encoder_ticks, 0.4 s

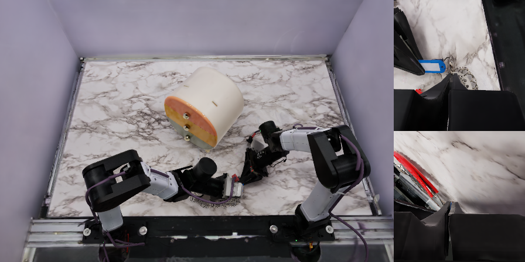R joints 16 100 41 -31 -43 20, 168 -122 15, -19 66 -72, -14 -75 -65, 3. L joints -66 101 34 39 27 20, 111 -93 38, -9 -90 -43, -98 15 -11, 3. Camera -164 38 965, 49 0 -87, -1 -100 0
2229,3181,2518,1694,1556,2281,3,1300,3196,2430,2491,2357,2279,3

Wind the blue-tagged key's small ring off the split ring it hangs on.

2215,3175,2516,1677,1561,2259,0,1301,3198,2431,2489,2360,2283,0
